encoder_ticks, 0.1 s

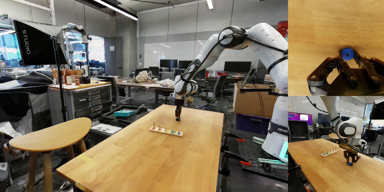R joints -23 39 0 -111 1 150 -31, 565 -240 13, 0 0 -100, -13 99 0, 38. Camera 236 850 441, 50 -84 -22, -86 -51 1
1791,2487,2044,785,2065,3755,1691,38

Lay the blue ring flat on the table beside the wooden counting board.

1792,2487,2043,785,2065,3755,1691,6
